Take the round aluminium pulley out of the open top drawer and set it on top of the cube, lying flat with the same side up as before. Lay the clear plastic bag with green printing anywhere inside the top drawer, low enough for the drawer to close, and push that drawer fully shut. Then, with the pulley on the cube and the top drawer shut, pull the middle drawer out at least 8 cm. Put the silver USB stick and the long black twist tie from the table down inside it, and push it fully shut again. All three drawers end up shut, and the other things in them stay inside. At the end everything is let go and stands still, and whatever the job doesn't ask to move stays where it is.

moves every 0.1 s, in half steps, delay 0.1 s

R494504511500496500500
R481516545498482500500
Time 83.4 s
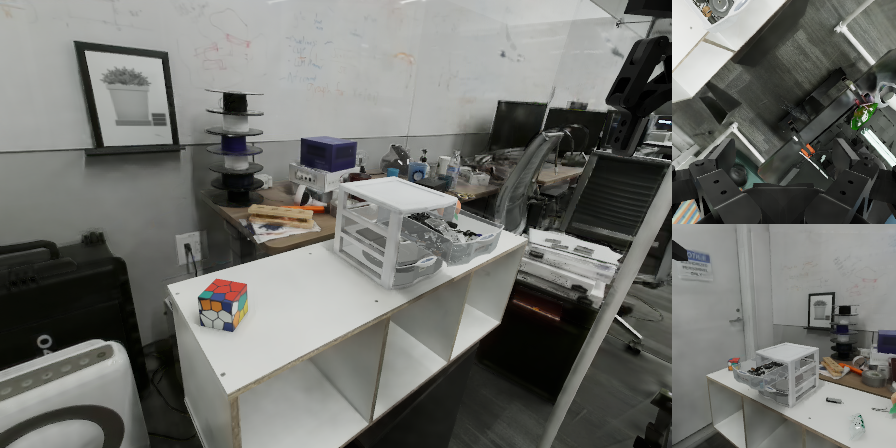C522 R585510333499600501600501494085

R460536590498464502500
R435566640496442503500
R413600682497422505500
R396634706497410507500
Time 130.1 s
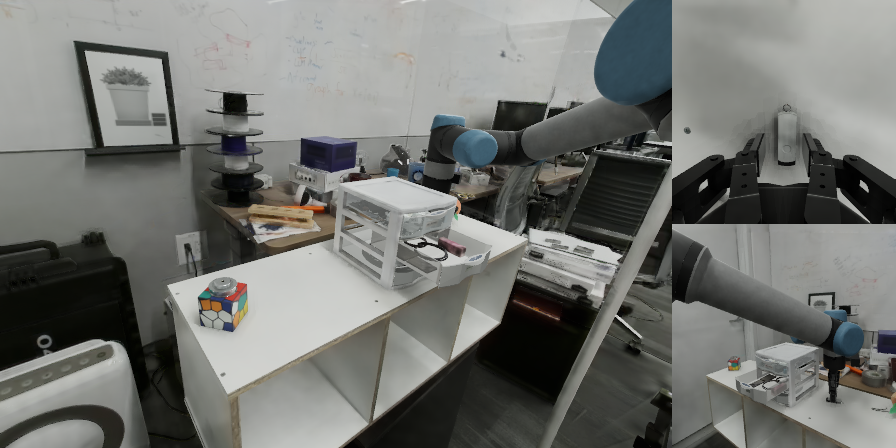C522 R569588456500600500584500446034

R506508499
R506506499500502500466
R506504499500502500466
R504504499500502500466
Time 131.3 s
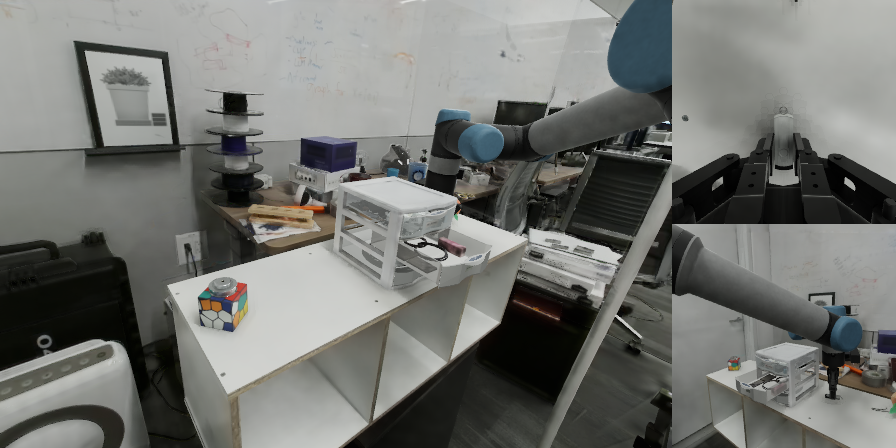C522 R572581452500600501590501457016

R540362389513434501490
R531392412511448502490
R527394404510448500490
R526392399510446500490
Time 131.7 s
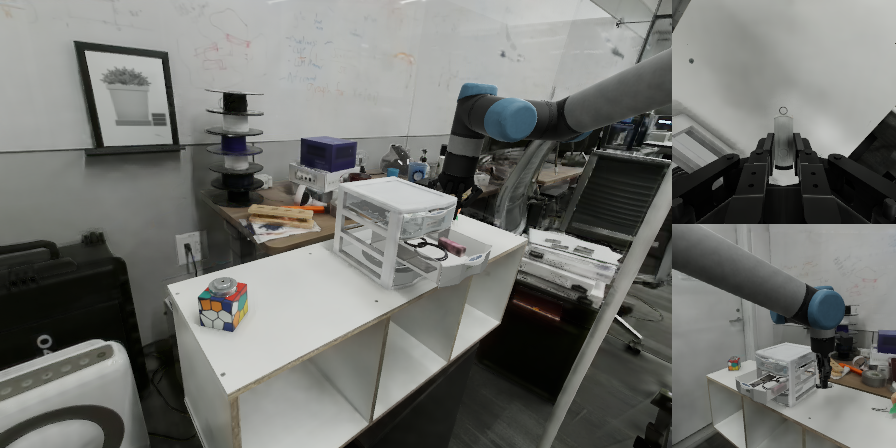C522 R577567440499600505598502481016

R521384385510440500490
R518376374511436502490
R512402401508450500490
R505400397509448502490
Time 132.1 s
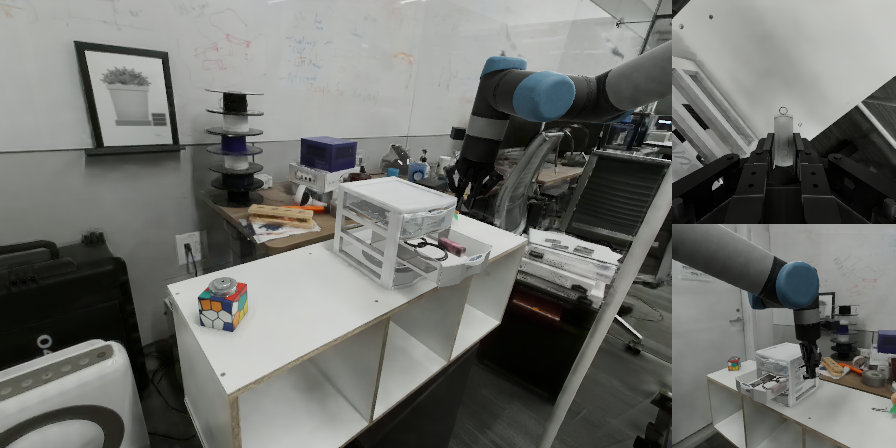C522 R580554427497600508600503505016

R500396392510446500490
R488386382511442502490
R479378372511436502490
R479404398508450500490
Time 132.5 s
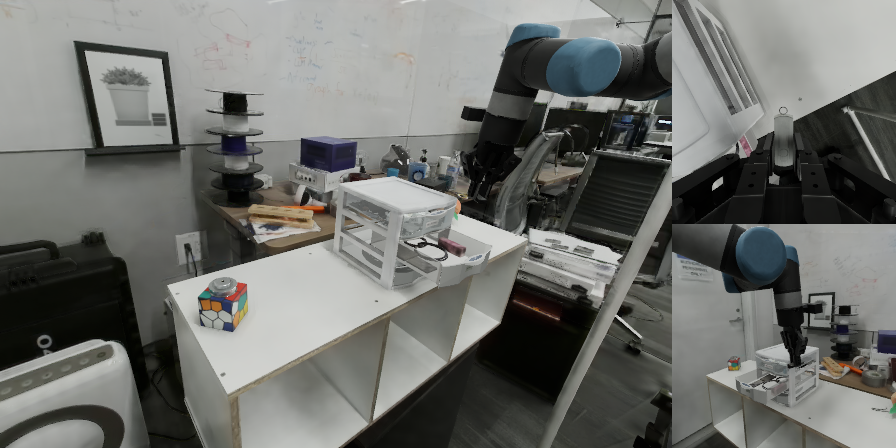C522 R580543414495599511596502526016

R464404397508448500490
R452402396510446500490
R440404400508448500490
R433406404508452500490
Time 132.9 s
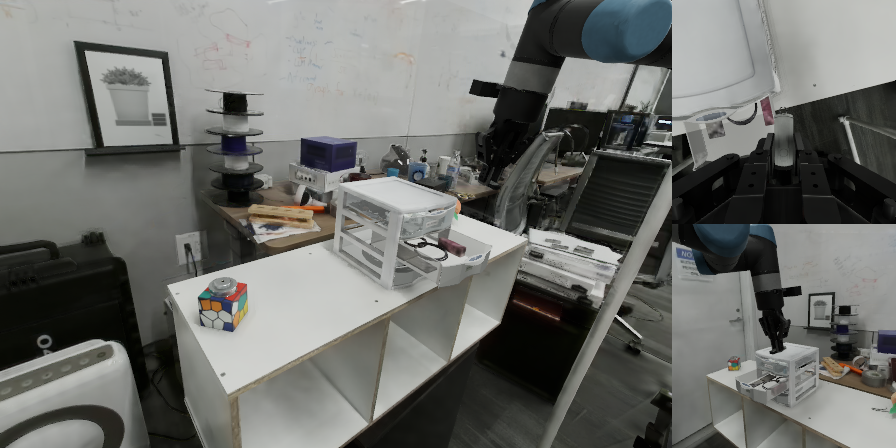C522 R576531402492599513589501546016

R441424422506464501490
R451442441504476501490
R465460460502486502490
R479474476502492502490
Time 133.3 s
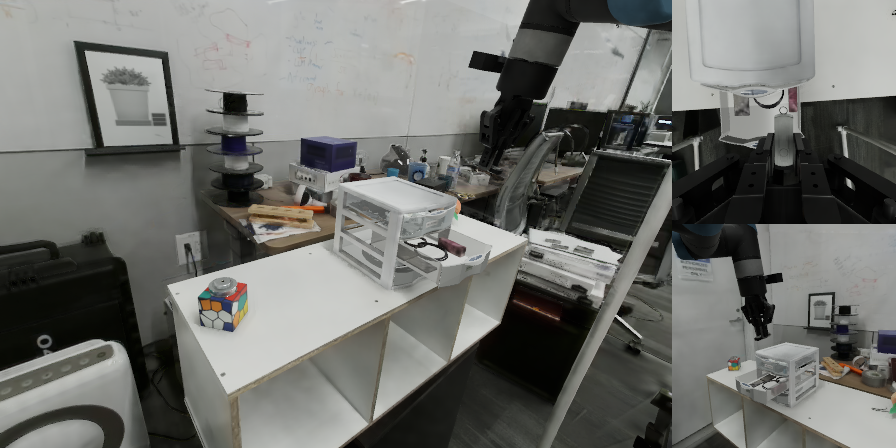C522 R570524394490599513581500558016

R487482484
R490486492
R492488493
R493490495
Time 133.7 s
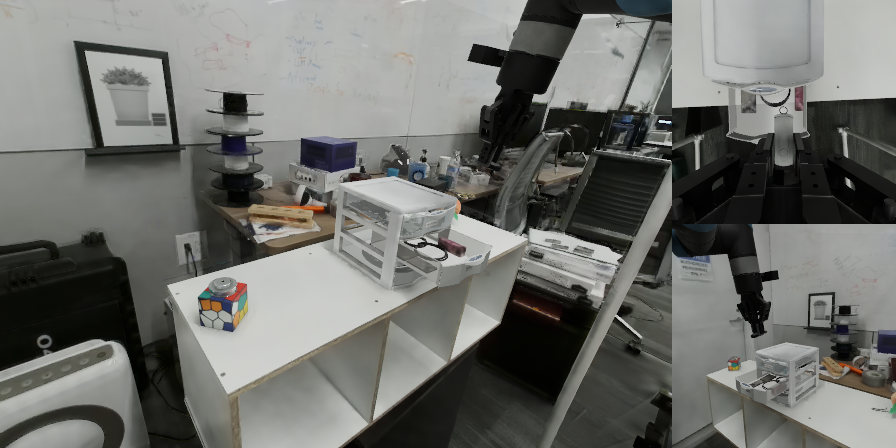C522 R569523392490599513581500559016

R495490495
R495492497
R498494498
hold
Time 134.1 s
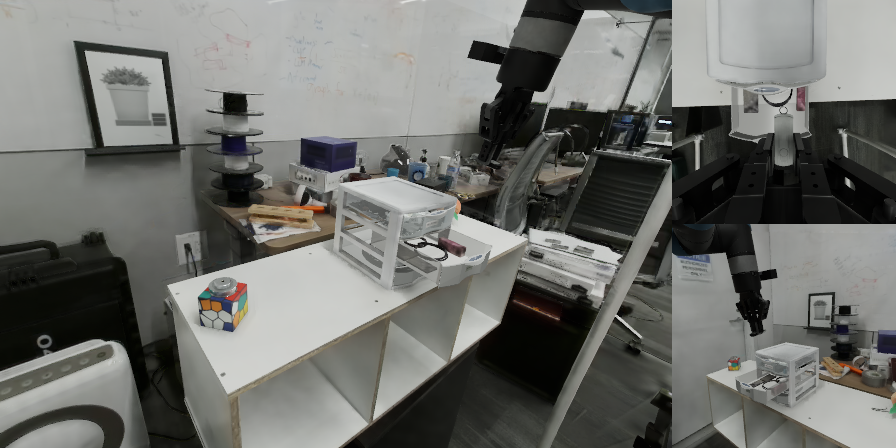C522 R568522391489598514580500560016

hold
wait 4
R497510495
R493520487
R488528480
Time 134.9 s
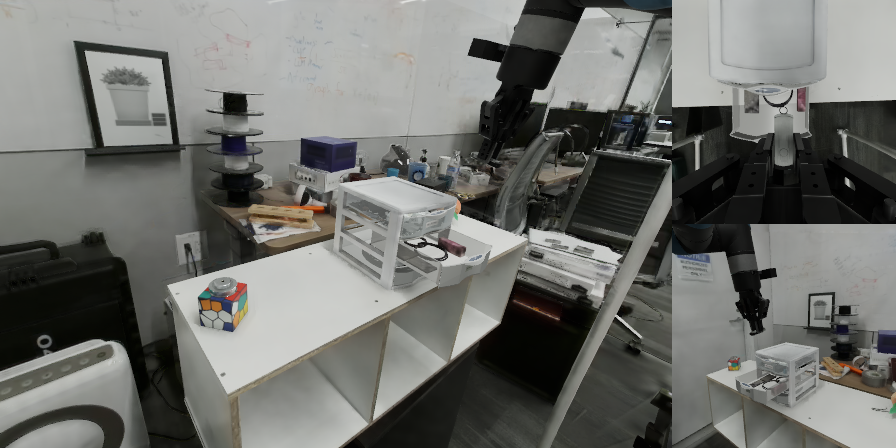C522 R568521391489598514580500560016

R484534475
R484538473
R484540471
R484542473
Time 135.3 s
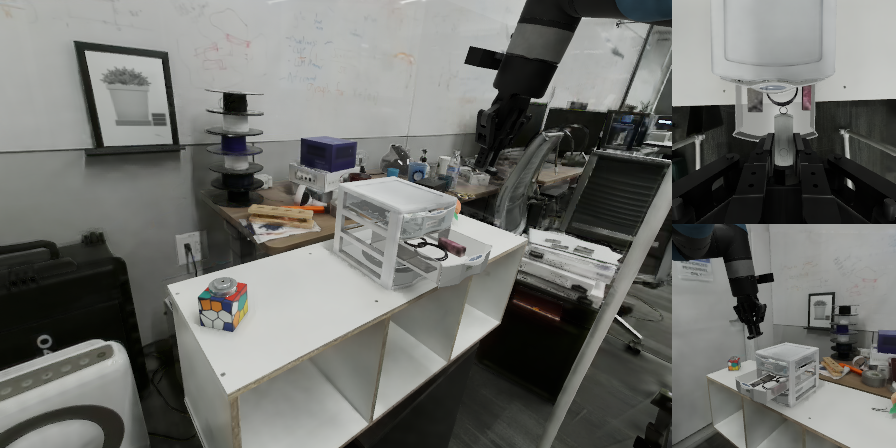C522 R566525389489598514580500560016

R484542475
R485544477
R485544479
R486546481
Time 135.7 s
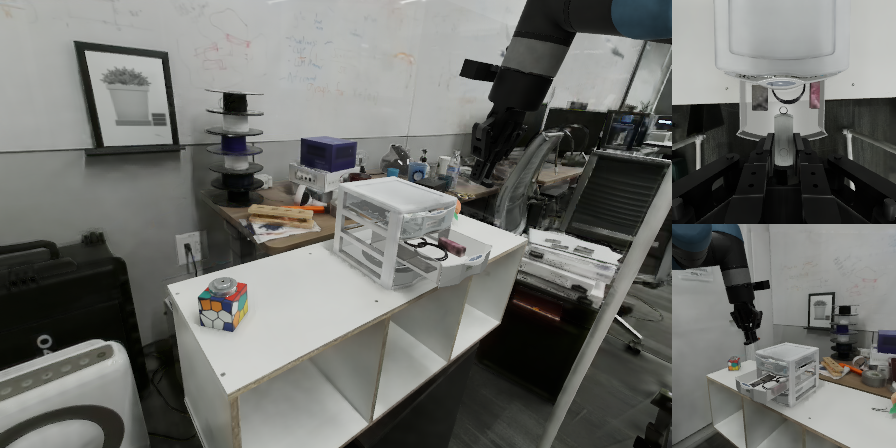C522 R564530386489598514580500560016

R486548481
R487552484
R489554486
R489554488
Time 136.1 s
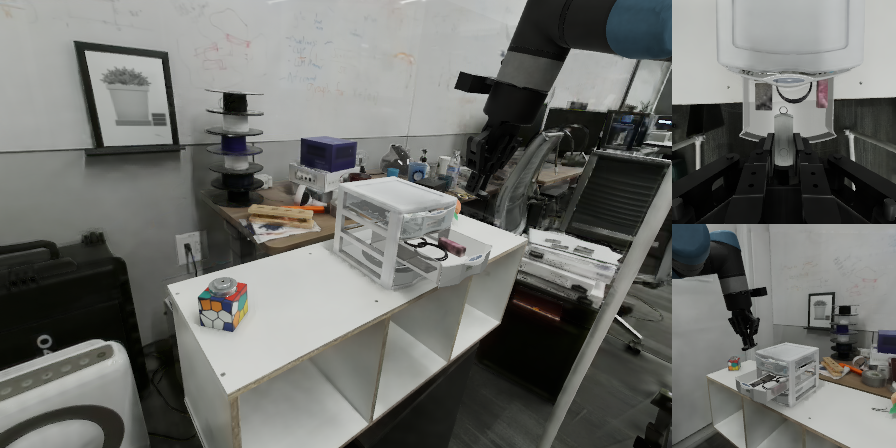C522 R562535384489598514580500560016

R490556490
R490556490
R490556492
R492544493
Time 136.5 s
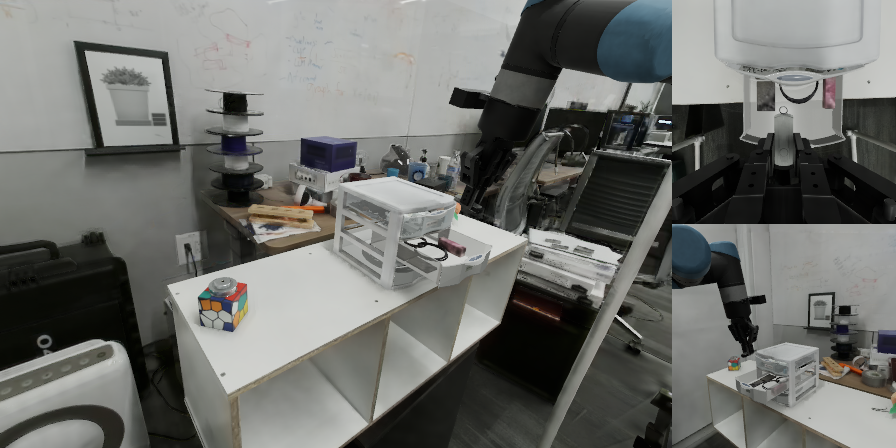C522 R561541383489598514580500560016

R493544495
R493546497
R493550497
R493552497
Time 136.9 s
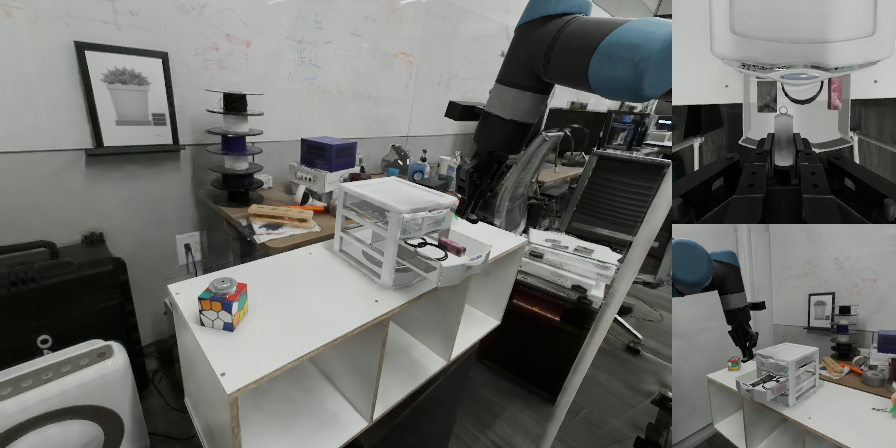C522 R560545383489598514580500560016

R494554499
R494556499
R494556499
R494556499
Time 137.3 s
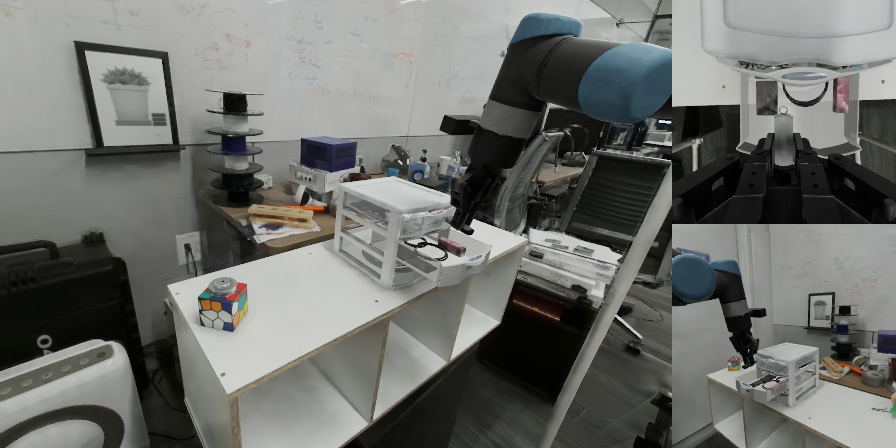C522 R559551384489598514580500560016

R494556501
R494556501
R496556501
R496556501
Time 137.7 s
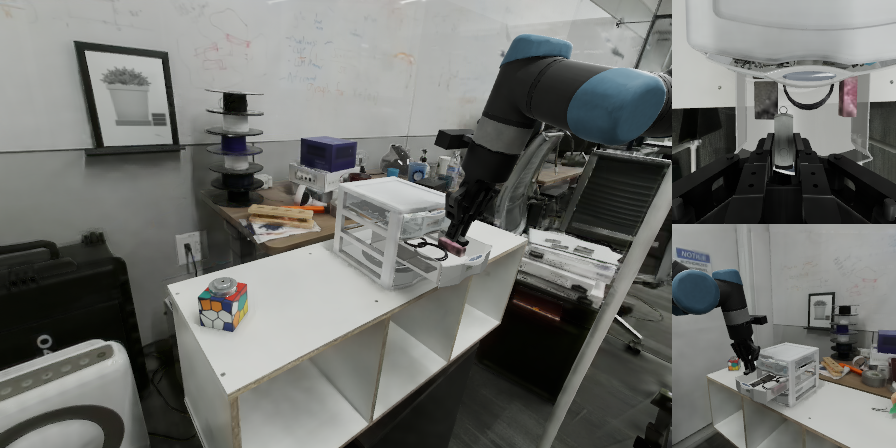C522 R558557384489598514580500560016

R496556501
R495558503
R495554503
R496552503
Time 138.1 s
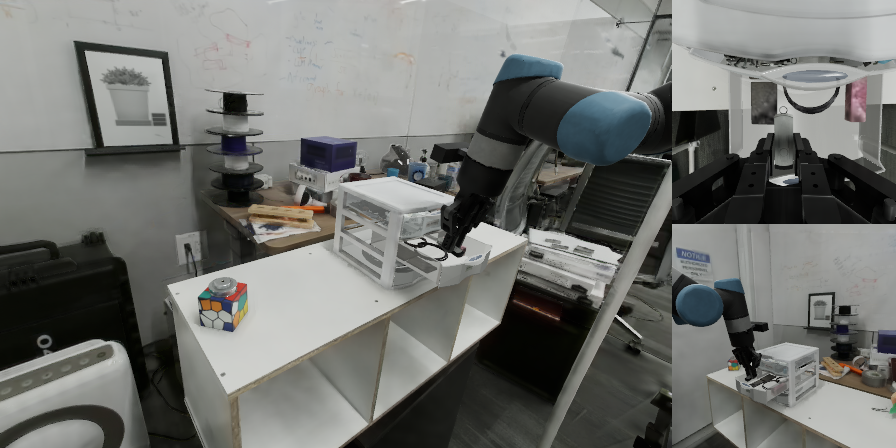C522 R558563385489598514580500560016

R496544501
R498538498
R498528498
R499520496
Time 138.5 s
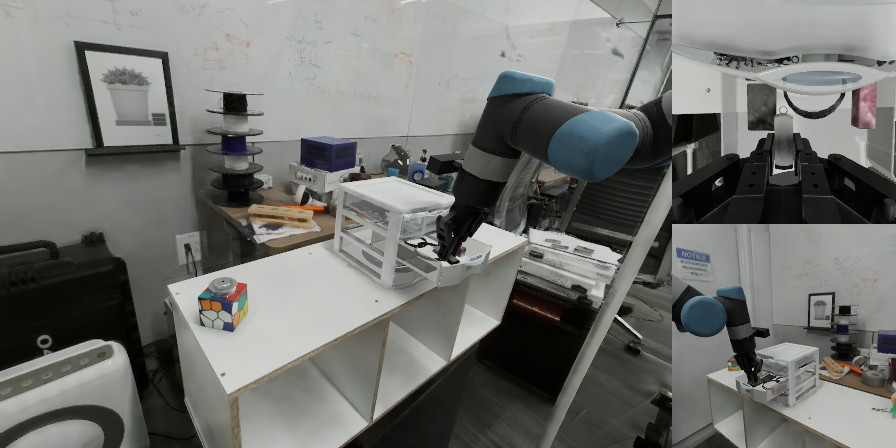C522 R557567385489598514580500560016

R499514496498500498514
R501512496498500498511
R501510496498500498511
R501508496500500498511
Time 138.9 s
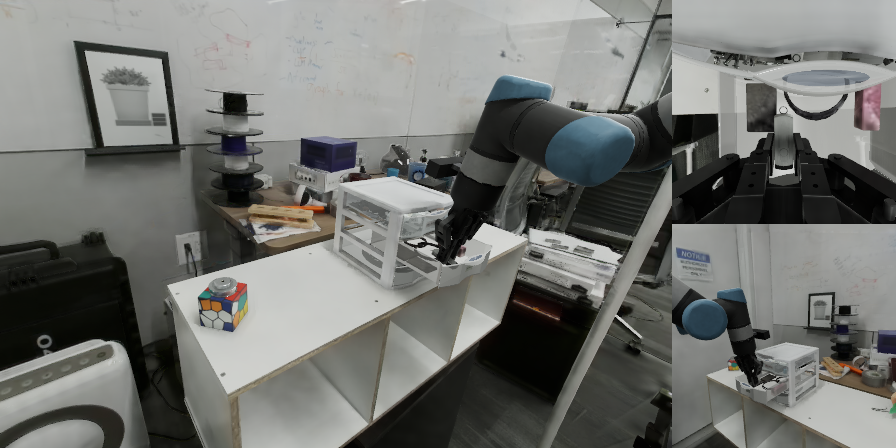C522 R557568385489598514580500560022

R501496496500500500505
R503484495
R505454493498508500500
R508424490498518500500
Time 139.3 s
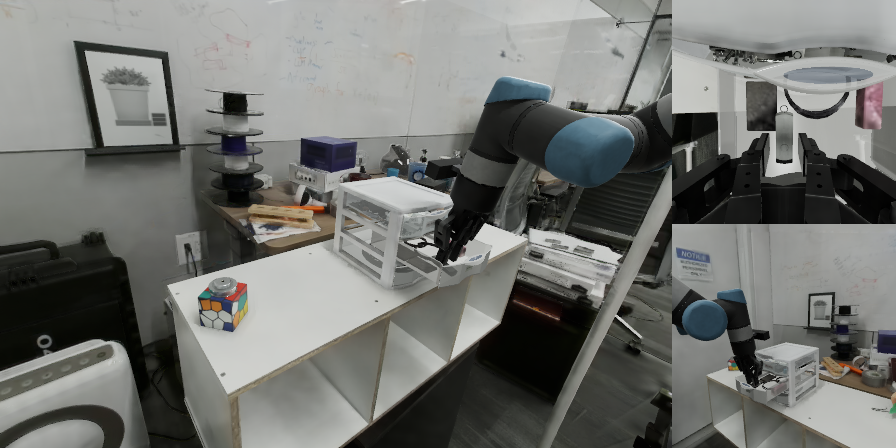C522 R558568385490599514580500560027

R520394510494534499500
R533372530494546499500
R550366561492556500500
R563368587492562500500
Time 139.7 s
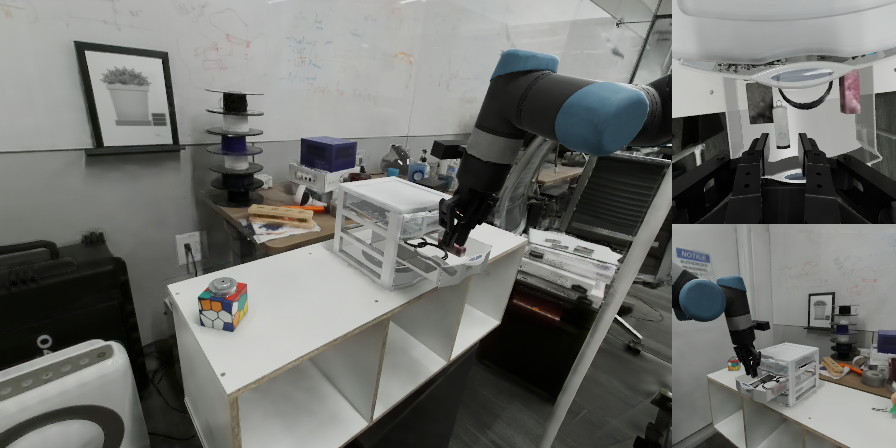C522 R560556386492599512588501548027

R567384596492566500500
R566398599492568500500
R554422581492560500500
R541444561492552500500
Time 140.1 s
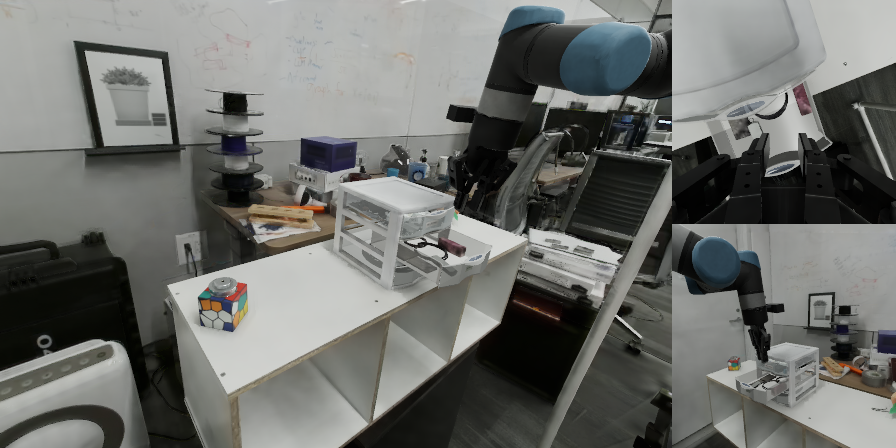C522 R567543397495599510597502522027

R529464539494536499500
R519478525496524501500
R511486514498514500500
R508492509500508500500
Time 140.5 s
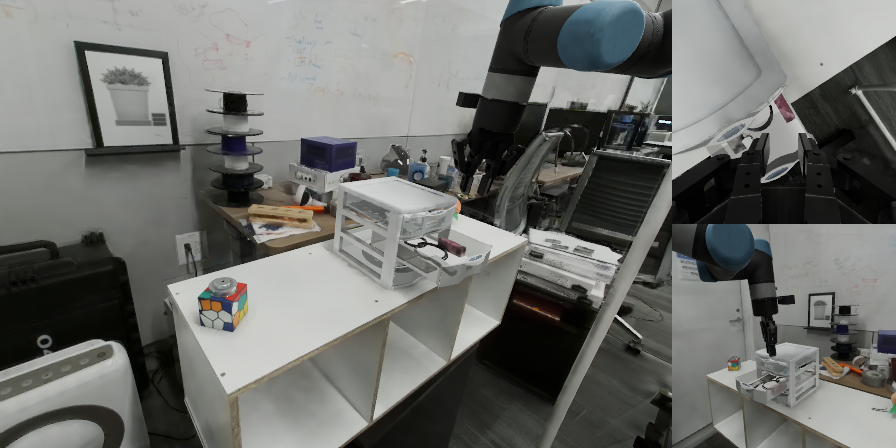C522 R570539402497600508600503508027

R505494505
R505496505
R505498503
R503498504
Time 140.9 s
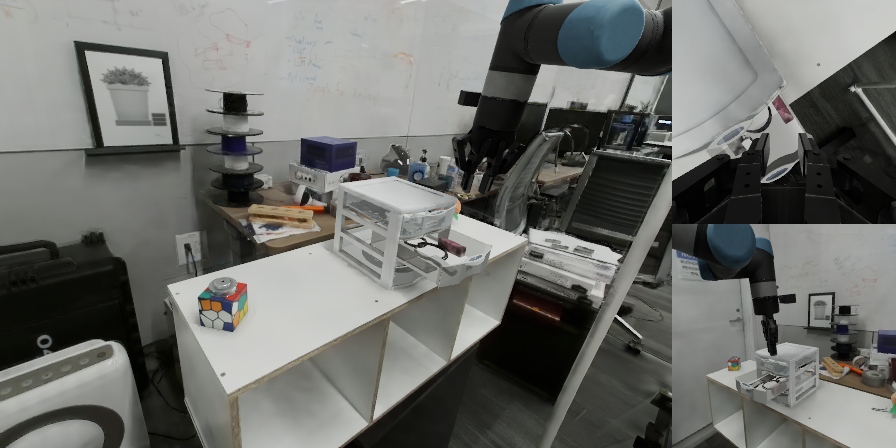C522 R571538402497600508600503506027

hold
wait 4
R500502508
R499504535498504500500
R501508573498510500500
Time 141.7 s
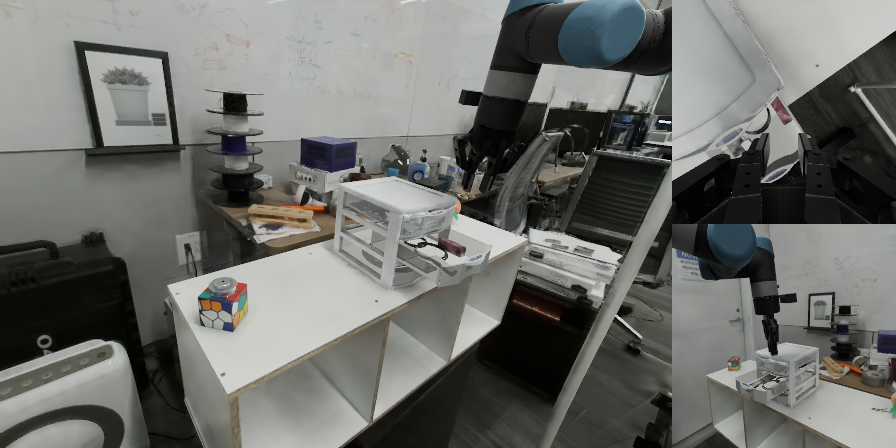C522 R571538403497600508600503506027

R505514620496518501500
R510526663496526501500
R516544703494532499500
R526564732494538499500
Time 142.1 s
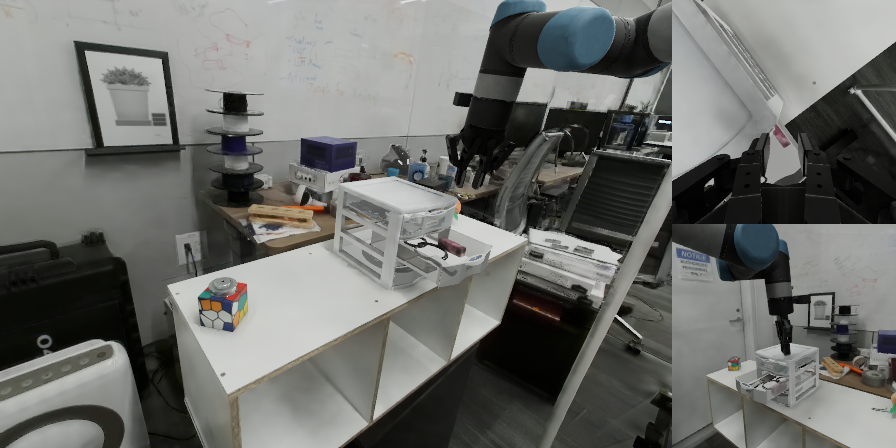C522 R571540418497600507600503498027

R536586748492542500500
R532574693494534499500
R540592692494536499500
R548608688494536499500
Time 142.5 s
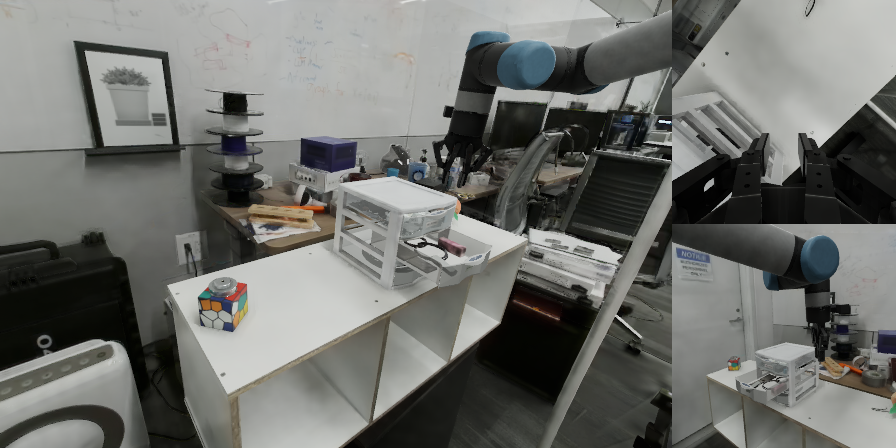C522 R575549446499600505598502482027

R559628692494540499500
R566644687494540499500
R570648667494540499500
R566642639494536499500
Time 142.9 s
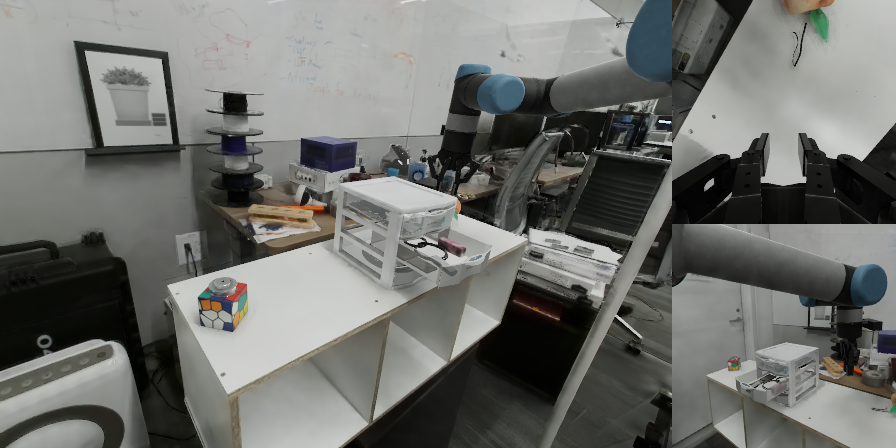C522 R582564469499600503594501467027

R557624609494530499500
R545596576496522499500
R530564547496514501500
R517538525498508500500
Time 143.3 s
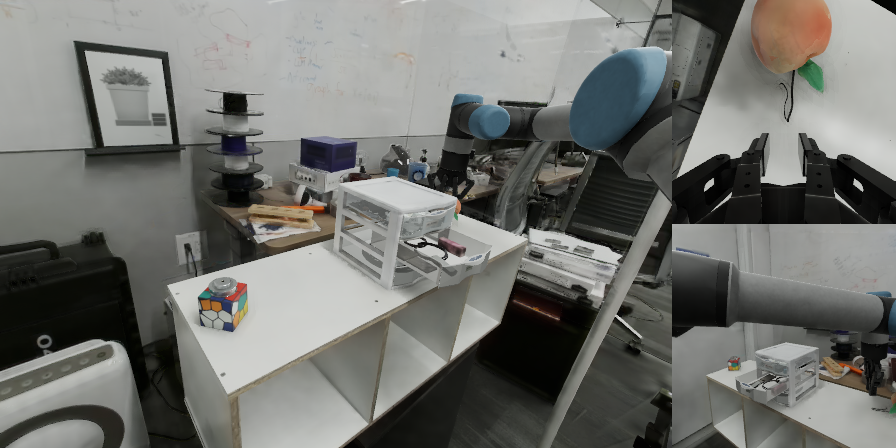C522 R588577481500600501590500456027

R509522512
R503512505
R502508502
R500506500
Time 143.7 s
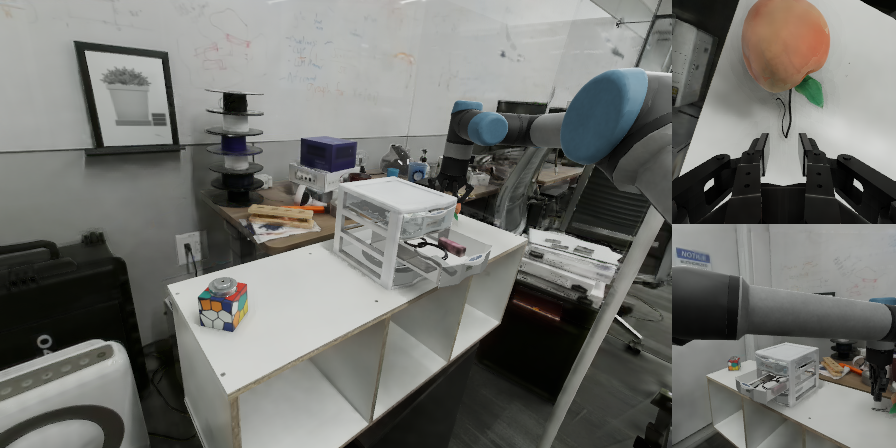C522 R589579483500600500589500454027

hold
hold
hold
hold
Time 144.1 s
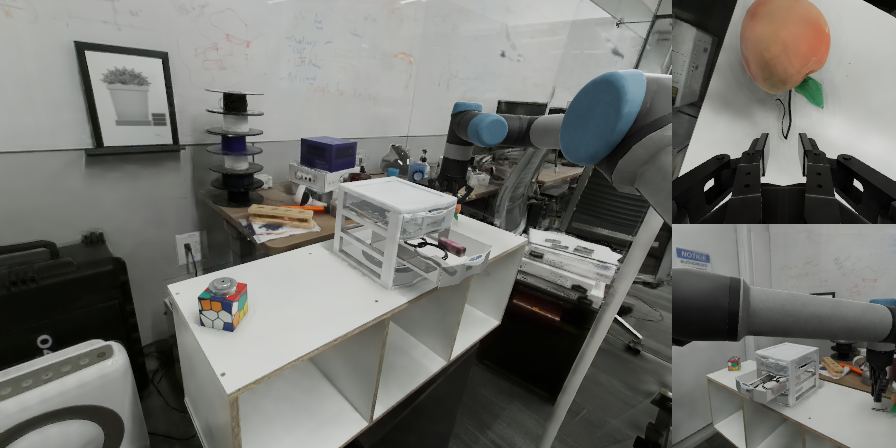C522 R589580483500600500589500454027

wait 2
R503504505
R507510513
R510518516
R510524518
R510530516
R507534513
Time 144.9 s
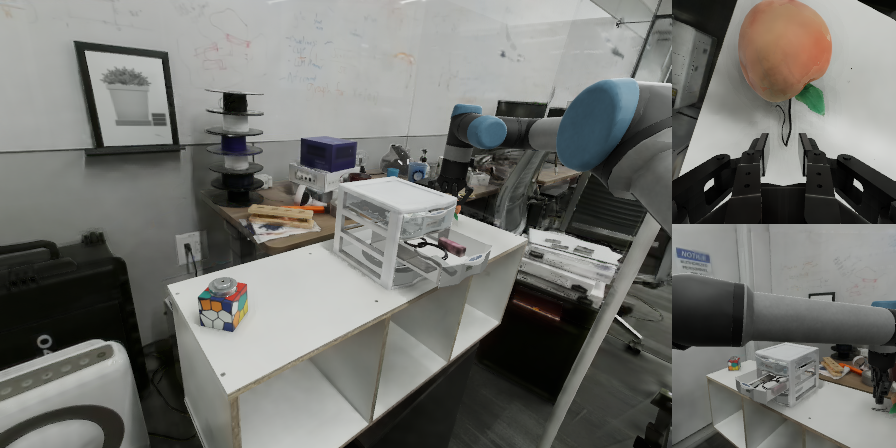C522 R590582485500600500589500454027

R506536509
R504536507
R503532505
R501526504
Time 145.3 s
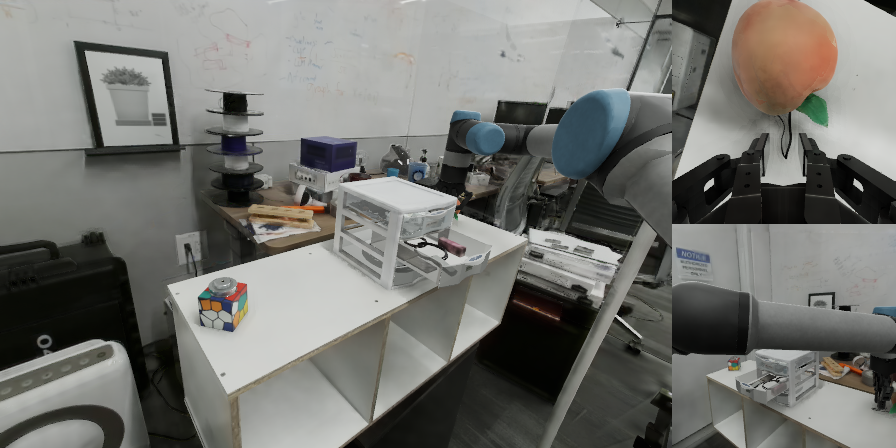C522 R591587486500600500589500454027

R500518502
R500514500
R500510500
R500506500
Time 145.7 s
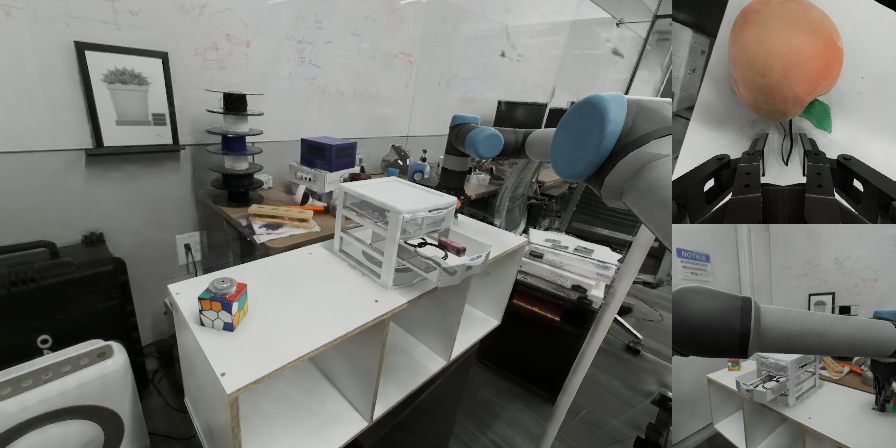C522 R591588486500600500589500454027

R500506500
R500504498
R500502500500500500473
R500502500500500500473
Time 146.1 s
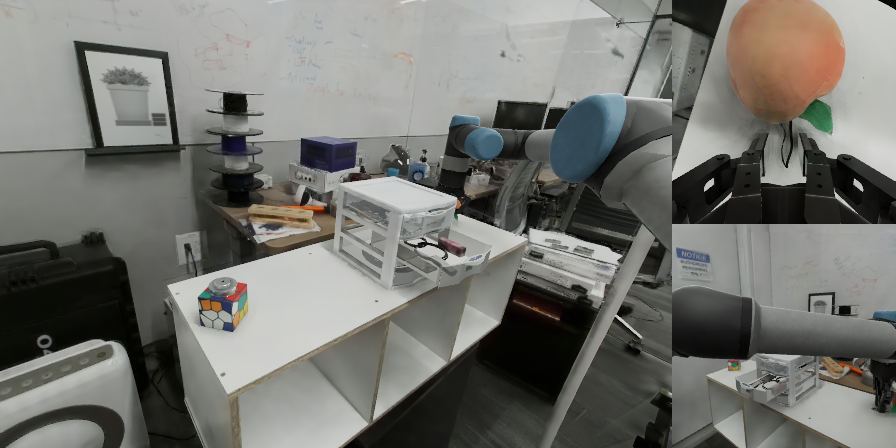C522 R591589486500600500589500454027

R500500500500500500473
hold
R500500500500500500488
R500500500500500500491
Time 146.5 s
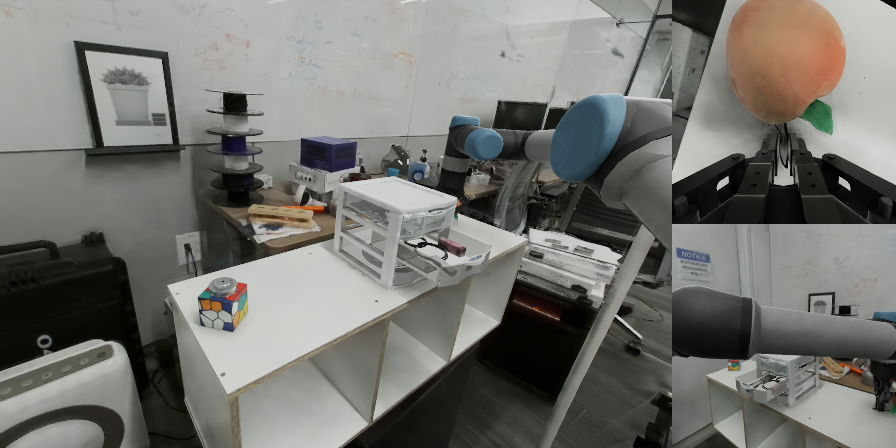C522 R591589486500600500589500454009

R499490494500500500491
R496482491500500500491
R490462469502486500491
R484440452506472499491
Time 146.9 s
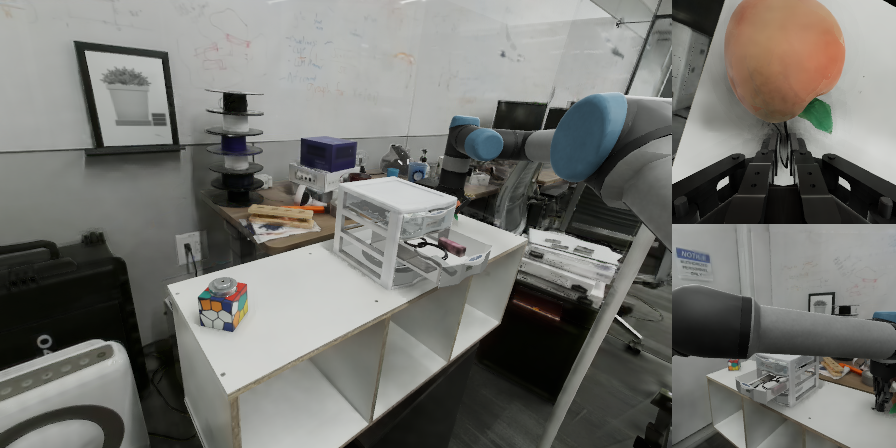C522 R591589485500600500589500454009

R476418423508458500491
R469402400510446500491
R465392381511440502491
R462388367513438501491
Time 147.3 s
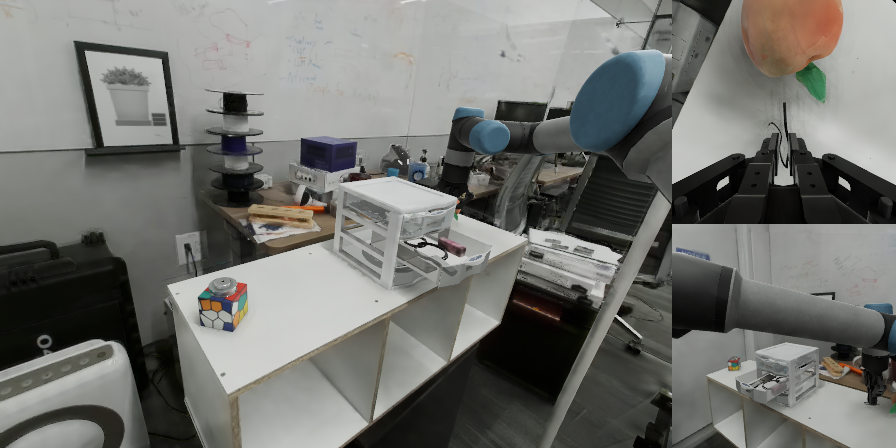C522 R589580476499600502596501471003

R468410394510452500500
R469410390510452500500
R500500500500500500500
R500500500500500500500
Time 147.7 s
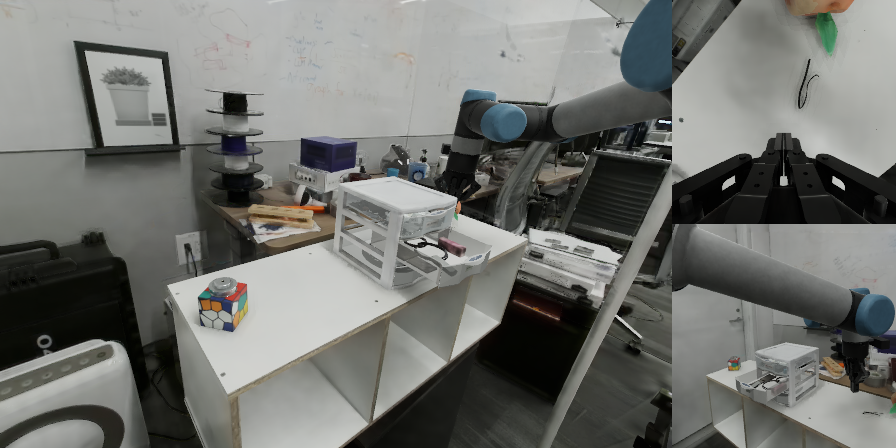C522 R585571463498600506600502491001

R504512518498508500499
R502506510
R501500504
hold
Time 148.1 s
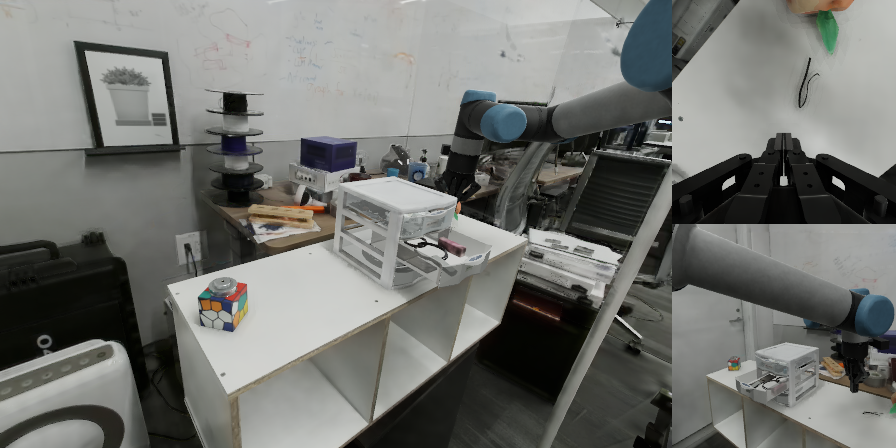C522 R586573465499600505599502488001

R500496502
R500496502
R506498511500510500527
R512500520498520498527
R520502528496530499527
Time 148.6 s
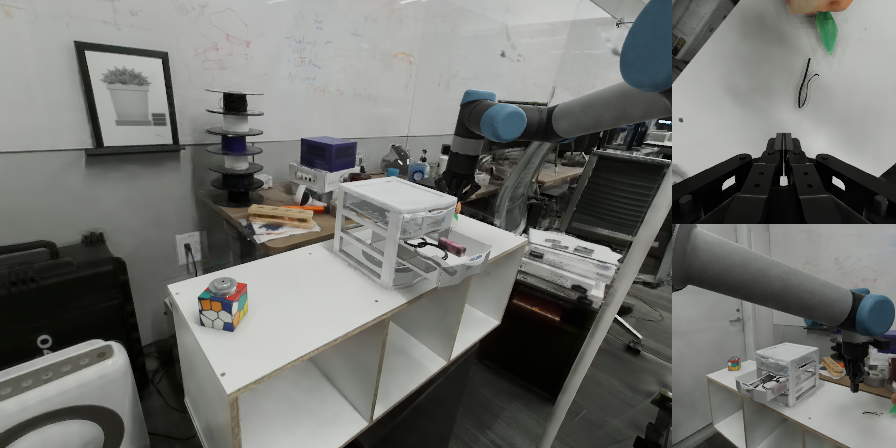C522 R586572466499600505599502486001

R523504534494536499527
R526508535492540500513
R526510537491540498500
R526516535494532499500
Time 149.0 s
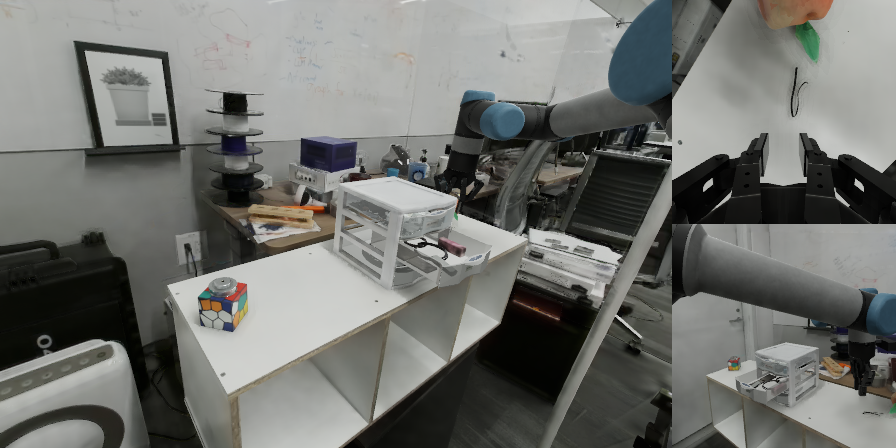C522 R589573470499600502596501471028

R526518535496522499500
R523524532498512498500
R523528530
R519534525
